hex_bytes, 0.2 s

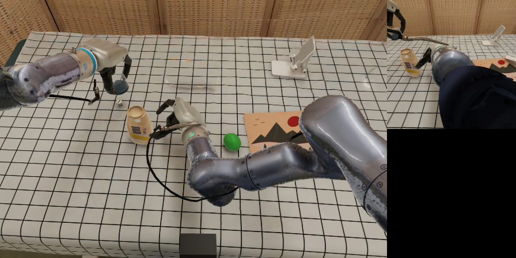R -104 619 437, -92 38 10, 14 7 99, 72, tips -18 86 128, -31 145 142, -36 80 97, -44 81 71, -62 81 66. L -189 528 492, 13 99 -5, 35 1 94, 43, tips 1 93 124, 19 128 147, 22 76 85, 36 79 71, 53 80 66. Camera 699, -1 83 56, 100 1 0

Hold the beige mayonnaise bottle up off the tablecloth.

8137FB87580A7FD7FB3CE800800800800800800800800800800800800800800800800800800800800800FFF800800800800800800800800800800800800800800800
